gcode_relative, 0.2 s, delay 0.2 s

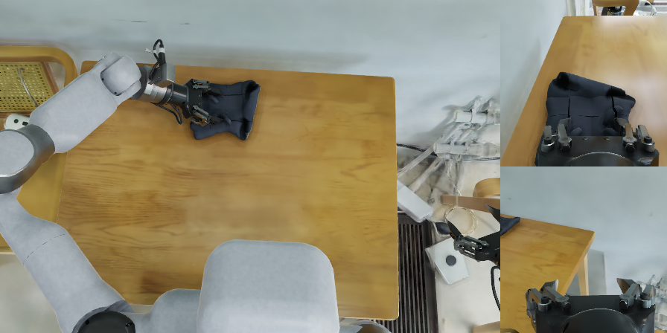R 296 -442 181, 75 32 -58, 38 -92 -1, 88. L 566 76 22, 7 -74 -67, -100 -8 -1, 61. Camera -22 -18 1414, 30 2 -95, 5 -100 0

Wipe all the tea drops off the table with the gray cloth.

T2 G91 G1 X3.8 Y26.8 Z-0.3 A-0.1 B0.0 C-0.2 S56.8
